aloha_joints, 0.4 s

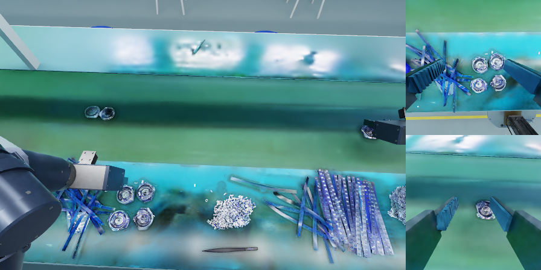R joints 137 -76 36 82 13 -71 -132, 607 -319 81, 68 5 -73, 6 -100 -1, 50. L joints -108 -77 116 -134 -17 129 -36, 392 421 111, 27 -2 -96, -2 -100 1, 92. Camera 233 179 621, 50 2 -87, 4 -100 0
[-1.884, -1.346, 2.022, -2.340, -0.295, 2.248, -0.633, 1.00, 2.383, -1.326, 0.636, 1.439, 0.234, -1.245, -2.309, 0.55]

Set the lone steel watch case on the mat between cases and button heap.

[-1.884, -1.346, 2.022, -2.340, -0.295, 2.248, -0.633, 1.00, 2.428, -1.552, 0.595, 1.194, -0.016, -1.470, -1.895, 0.85]
